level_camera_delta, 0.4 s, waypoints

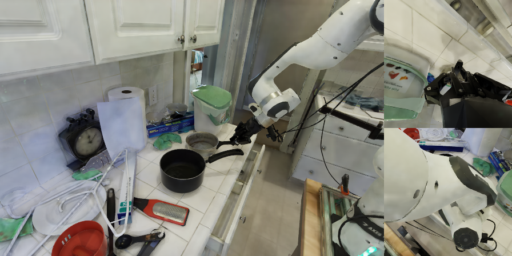R 239 514 767, -58 80 16, 2 21 -98, 22. Camera 585, 3 51 86, 100 -7 0

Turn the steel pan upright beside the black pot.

R506514500500503494479
